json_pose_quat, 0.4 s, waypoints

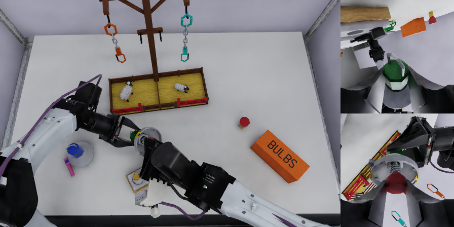R 256 29 190, 39 62 -69, 14 70 70, 32. L 298 76 127, -10 -77 -64, 91 -34 26, 36. Camera 68 -35 899, 37 2 -93, 0 -100 -2
{"right": {"position": [0.256, 0.029, 0.190], "rotation": [0.158, 0.141, 0.907, 0.364], "gripper": 0.032}, "left": {"position": [0.298, 0.076, 0.127], "rotation": [0.332, 0.772, 0.471, -0.269], "gripper": 0.036}}

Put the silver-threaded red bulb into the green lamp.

{"right": {"position": [0.258, 0.036, 0.182], "rotation": [0.162, 0.145, 0.907, 0.360], "gripper": 0.000}, "left": {"position": [0.298, 0.077, 0.126], "rotation": [0.331, 0.771, 0.472, -0.270], "gripper": 0.000}}
